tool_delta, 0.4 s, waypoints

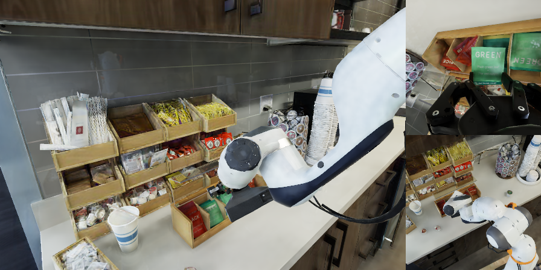R 67 409 635, -1 69 72, -92 29 -28, 61. Camera 524, -1 32 95, 100 4 0

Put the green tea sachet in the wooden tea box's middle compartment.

R494509519473499495460
